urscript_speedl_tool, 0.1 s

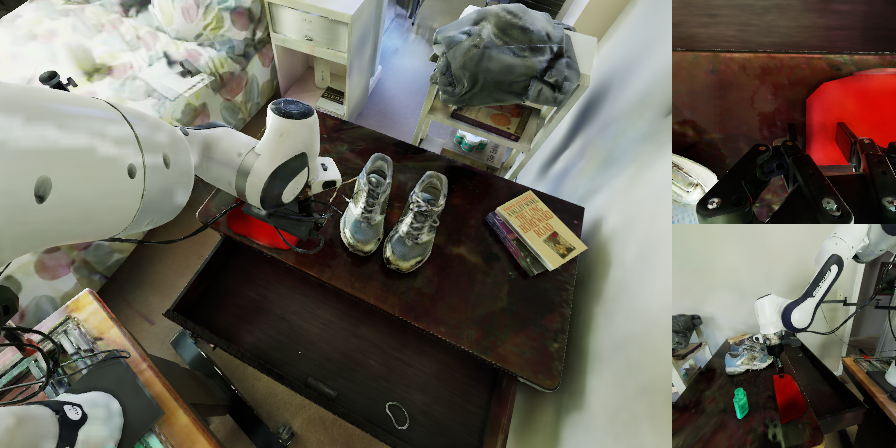R -88 685 333, -6 99 -13, -91 0 43, 42. Camera 709, 1 89 46, 100 -1 0

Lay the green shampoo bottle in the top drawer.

speedl(in_tool([0.000, 0.000, 0.000, 0.00, 0.00, 0.00]), a=5)
rq_move(134)
